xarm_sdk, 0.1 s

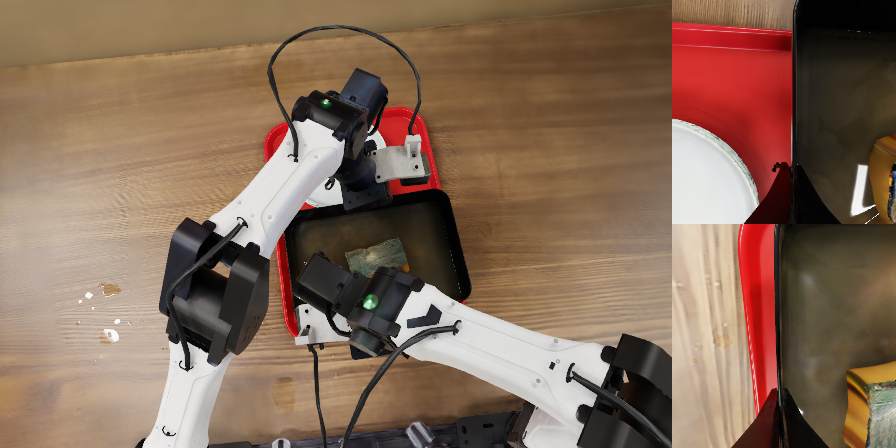R 188 -35 86, 16 -1 -99, 99 6 16, 2. L 370 -81 90, -12 -40 -91, -99 -6 15, 3. Camera 66 12 861, 33 -2 -94, -10 -99 -1
right.set_servo_cartesian([187.7, -34.5, 86.4, 170.7, 0.9, 93.3])
right.set_gripper_position(23)
left.set_servo_cartesian([370.2, -80.5, 89.7, 170.5, -22.9, -82.7])
left.set_gripper_position(24)

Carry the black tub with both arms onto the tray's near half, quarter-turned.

right.set_servo_cartesian([185.7, -32.1, 59.7, 170.3, 1.0, 92.9])
right.set_gripper_position(0)
left.set_servo_cartesian([364.9, -78.5, 63.0, 170.5, -22.4, -83.2])
left.set_gripper_position(0)
